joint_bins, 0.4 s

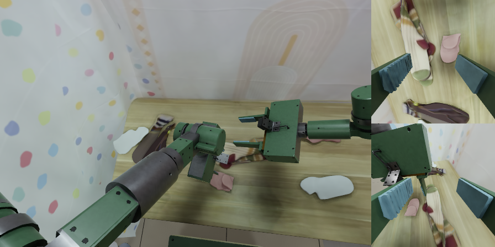R joints 44 88 -63 -90 63 -37 64, 486 -46 226, 15 85 -50, 98 -17 -1, 71. L joints 130 -115 -109 -84 155 40 89, 426 19 119, 10 -26 -96, -97 20 -15, 72. Camera 221 16 817, 42 15 -89, 11 -99 -12

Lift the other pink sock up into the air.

128 128 128 128 128 128 128 208 132 120 112 104 140 95 123 213
